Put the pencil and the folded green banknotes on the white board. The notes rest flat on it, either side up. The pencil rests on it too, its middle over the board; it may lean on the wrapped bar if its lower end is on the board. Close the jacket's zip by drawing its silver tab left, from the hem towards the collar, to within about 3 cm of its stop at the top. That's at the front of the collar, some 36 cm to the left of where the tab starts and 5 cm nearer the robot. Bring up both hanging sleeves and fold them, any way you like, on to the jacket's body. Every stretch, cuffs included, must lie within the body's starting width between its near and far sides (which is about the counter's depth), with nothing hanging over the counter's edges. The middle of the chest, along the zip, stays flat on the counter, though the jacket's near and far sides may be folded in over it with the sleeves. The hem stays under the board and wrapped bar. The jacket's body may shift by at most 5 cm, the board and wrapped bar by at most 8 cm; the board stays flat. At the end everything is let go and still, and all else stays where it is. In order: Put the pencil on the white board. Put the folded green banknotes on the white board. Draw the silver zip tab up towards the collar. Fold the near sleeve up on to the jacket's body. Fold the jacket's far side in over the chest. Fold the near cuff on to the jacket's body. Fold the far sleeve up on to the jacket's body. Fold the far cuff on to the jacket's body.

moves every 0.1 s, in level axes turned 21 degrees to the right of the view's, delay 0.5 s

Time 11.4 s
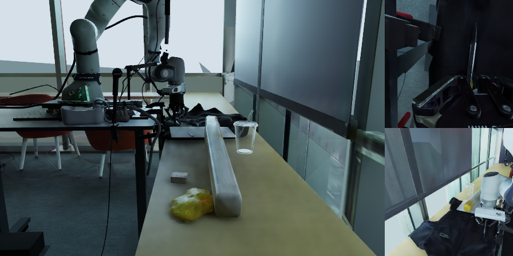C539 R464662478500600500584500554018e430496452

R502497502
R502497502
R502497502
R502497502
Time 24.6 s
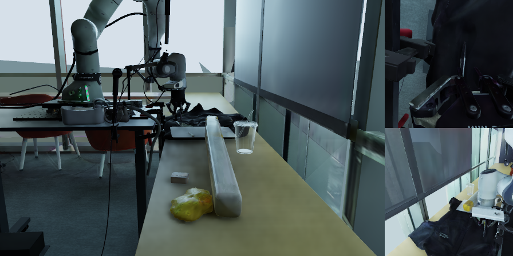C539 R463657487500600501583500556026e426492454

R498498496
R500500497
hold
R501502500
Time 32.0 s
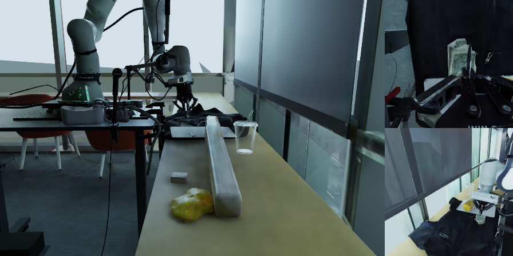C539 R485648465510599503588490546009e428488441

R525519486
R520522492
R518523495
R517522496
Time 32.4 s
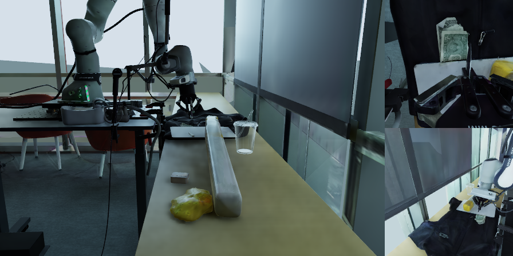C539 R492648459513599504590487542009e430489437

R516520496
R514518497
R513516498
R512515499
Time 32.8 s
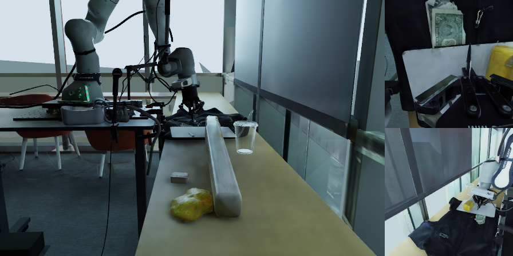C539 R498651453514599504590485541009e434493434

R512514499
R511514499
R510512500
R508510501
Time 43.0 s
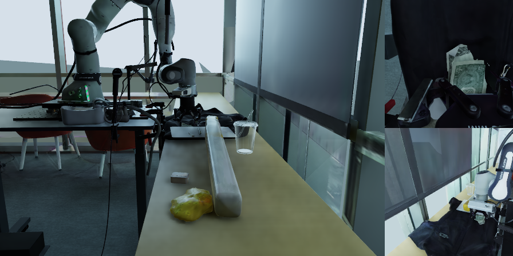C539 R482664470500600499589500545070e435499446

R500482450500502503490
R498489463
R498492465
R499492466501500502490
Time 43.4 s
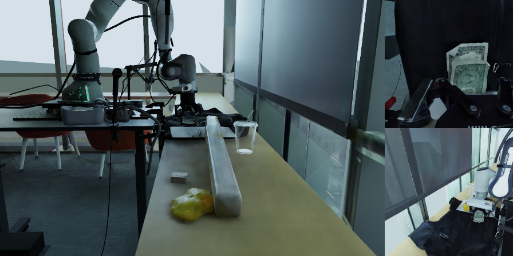C539 R484658470502600500589498545070e433496446

R501491464
R501491469
R501497476501500501490
R500503485
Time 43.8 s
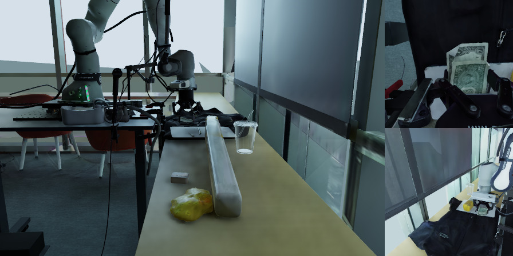C539 R486654456502600499591499542070e432492438

R499507490
R500510492
R501512493
R503511493
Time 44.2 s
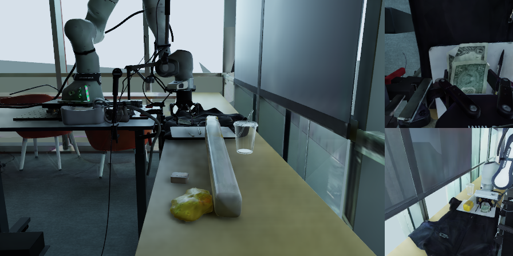C539 R487654446501600499592500540070e433492433

R504510493
R506510494
R507509494
R507508494
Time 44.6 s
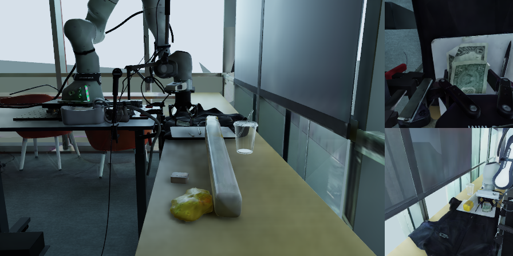C539 R487656442500600499592500540070e434493431

R506506496
R505504497
R505502499
R505501499
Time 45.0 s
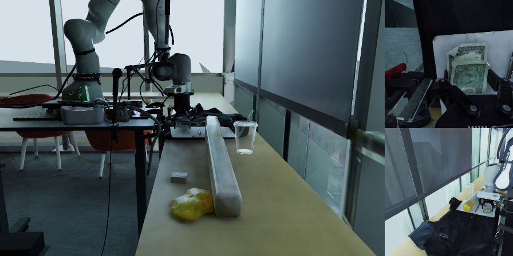C539 R486658440500600499592500540070e436495431

R504501499
R503501499
hold
hold
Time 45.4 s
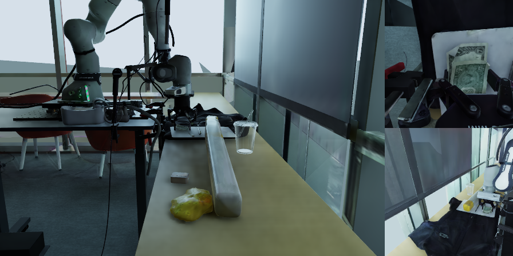C539 R487660440500600499592500540070e437496430

hold
R499500502
hold
hold
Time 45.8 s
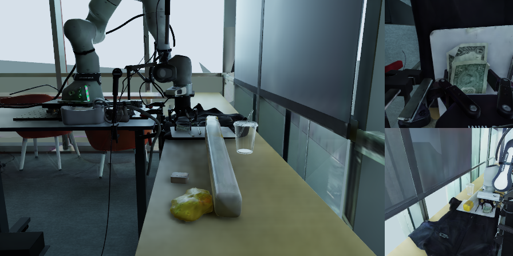C539 R488660439501600499591500541070e437496430

hold
hold
R499498500500500501514
R499495500500500501511
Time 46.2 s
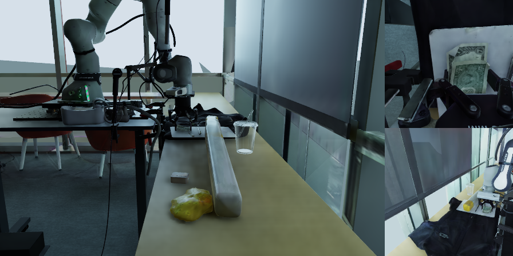C539 R488660439501600500591500541070e437497430

R498479504500500501511
R498462507500499501506
R497460521499491500500
R495461532499484500500
R491472526499486501500
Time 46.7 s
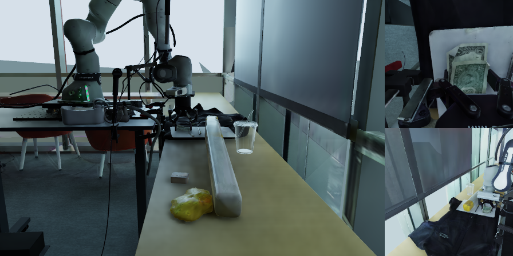C539 R488660439501600500591500541072e437496430

R488480530498483501500
R489484532498480500500
R491487524498483500500
R492487529498482500500
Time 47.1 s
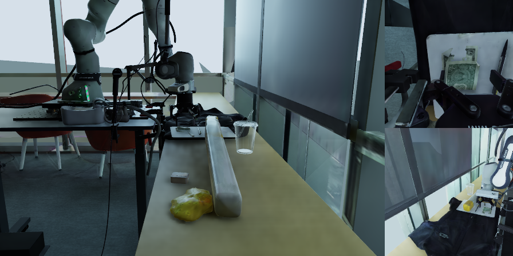C539 R490654445501600501589499546081e434493430

R494486532497479500500
R496487525497483500500
R497486529497481500500
R498486531498480500500
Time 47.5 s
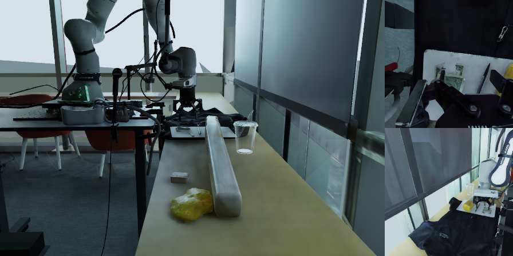C539 R488650456500600502580499561081e431490434

R499487525498483499500
R500488523497481499500
R501489520497478499500
R501491513497483499500
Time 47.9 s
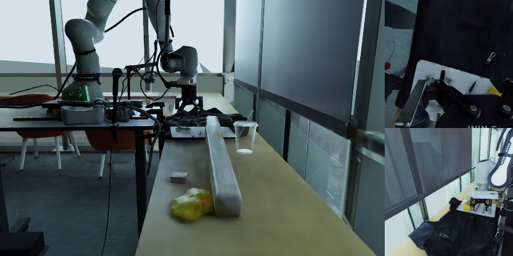C539 R487649466499600502568499574081e430490437

R504492507497482499500
R505495501497479499500
R507496499498475499500
R508497499498474500500
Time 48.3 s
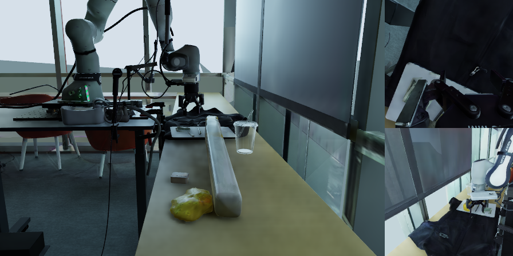C539 R486647475499600502555498584081e430490439

R508499499498473500500
R509500500498473500500
R509501501498473500500
R509502501498473500500
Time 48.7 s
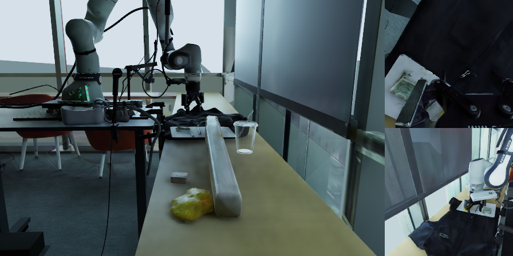C539 R487646478500600501537499593081e430490440

R509502501498472499500
R509502501499472499500
R509502501499472499500
R509501501498473500500
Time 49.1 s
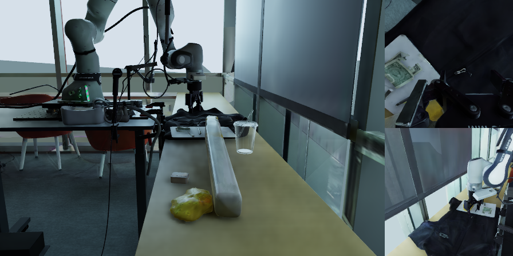C539 R489645479500600501512499599081e431490438

R510501501498473500500
R510501501498473499500
R508502500498480499500
R505502499498488499500
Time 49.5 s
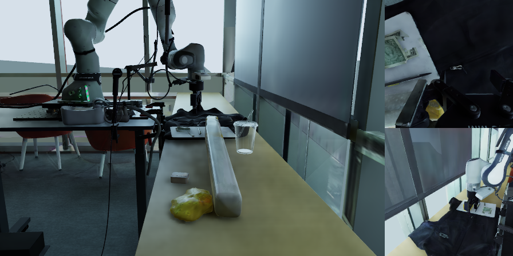C539 R491646480500600501484499599081e432492436

R503501498498494500500
R502501498498496499500
R502500498498497499500
R502500497
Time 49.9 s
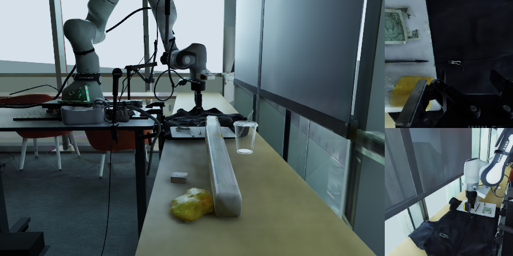C539 R493646481499600501459499591081e434493434

R502500498
R501500498
hold
hold
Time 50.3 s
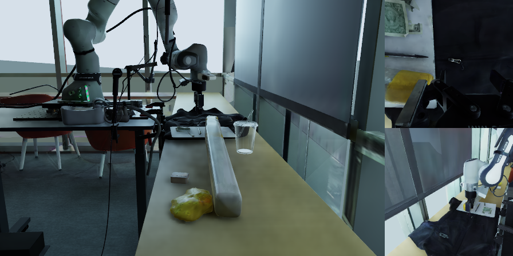C539 R494646482500600501453499588081e435494434

hold
R501509499500502500460
R501516499500501500460
R502520500500501500460
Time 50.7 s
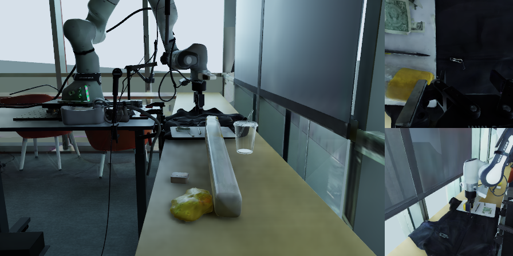C539 R494646481500600500451500587081e435494434

R502517502501501500464
R503515504501501499474
R504513505501500498483
R504512505501500498493
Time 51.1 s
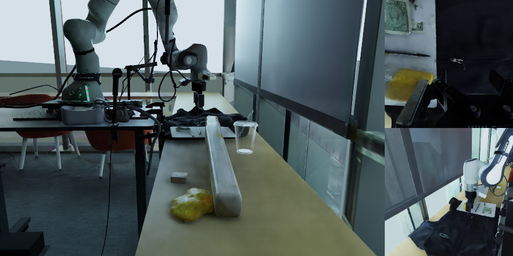C539 R494647481500600499451500587073e435495434

R503511506
R503511505
R503511505
R504510505
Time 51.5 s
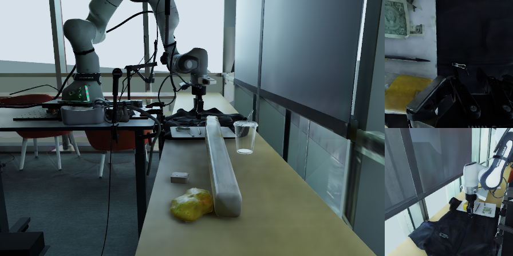C539 R494652480498600499452500588032e437498434

R503507505
R503504505
R503502504
R503500504
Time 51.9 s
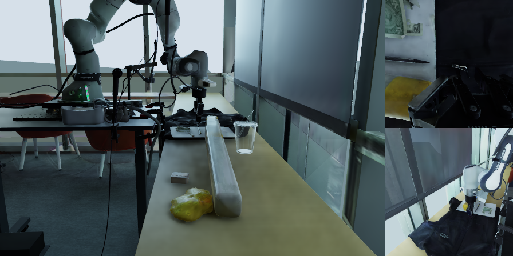C539 R494655480498600498452500588032e439500435

R503500504
R502500503
R500500502
hold
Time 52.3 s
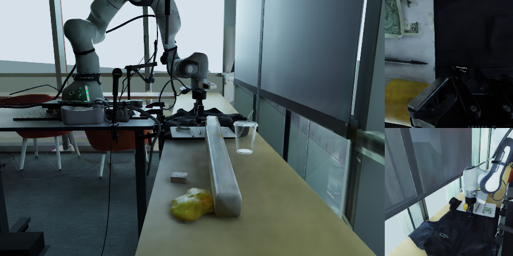C539 R494657480498600499452500588032e440502436

hold
hold
R499500499500500500468
R499500500500500500468
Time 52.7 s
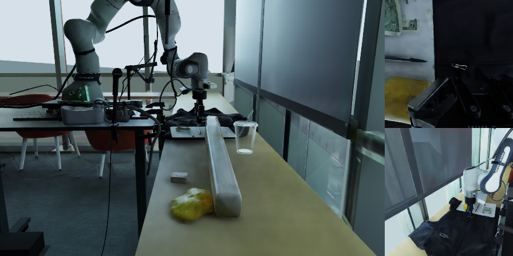C539 R495657481500600499452500588032e439502436

R498500500500500500471
R498500500500500500481
R499500499500500500491
R499500499500500500493
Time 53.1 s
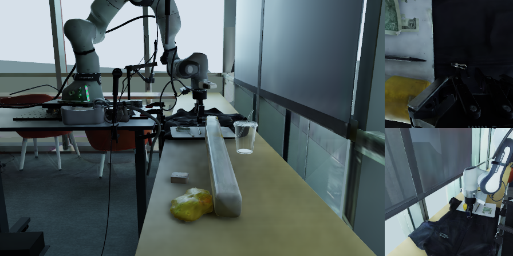C539 R495657481500600500452500588030e439502437

R499499499500500500494
R499499499500500500494
hold
hold
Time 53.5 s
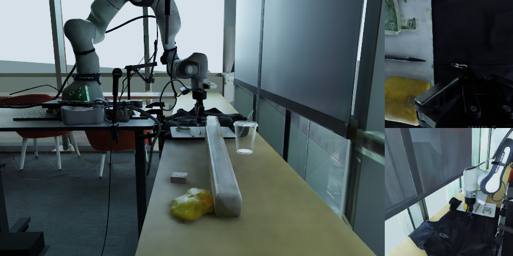C539 R495657481500600500452500588006e439502437

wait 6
R492499512
R485499525
R482499530
R478499537
R477499539
R480499533
R479499534
R479499535
R482500531
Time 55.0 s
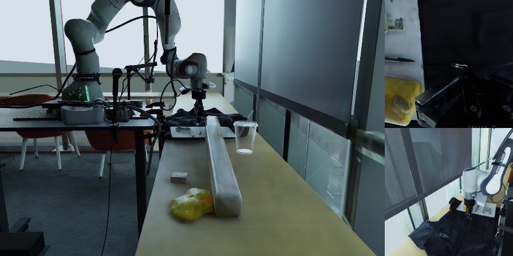C539 R492657487500600500452500588006e439502440

R480500534
R479501536
R481501532
R480502535
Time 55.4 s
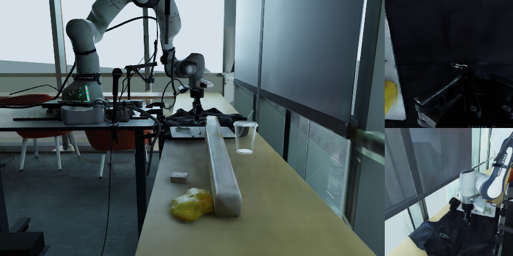C539 R485657498500600500452500588006e437502446

R479502538
R481503533
R480504536
R478506538498501502494
